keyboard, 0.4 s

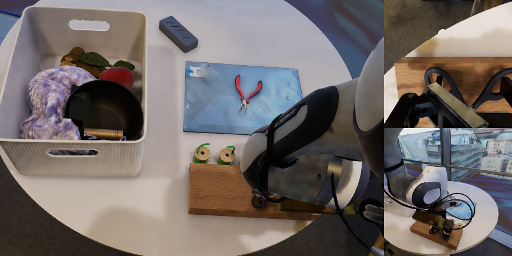R 289 793 360, -1 100 -3, -100 0 2, 72. Camera 847, 10 83 55, 99 -13 0

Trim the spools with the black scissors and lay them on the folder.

> a29 f3 w2 x1
